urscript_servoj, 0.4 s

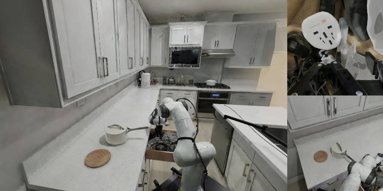R joints -20 46 -10 -93 9 137 -116, 599 -330 -141, -2 -2 -100, -99 16 1, 44. Camera -312 622 723, 75 -60 -27, -62 -78 0
servoj([-0.3500, 0.8104, -0.1764, -1.6152, 0.1515, 2.3932, -2.0224])
rq_move(128)

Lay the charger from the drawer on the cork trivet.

servoj([-0.3724, 0.8659, -0.1561, -1.5594, 0.1796, 2.3952, -2.0203])
rq_move(125)
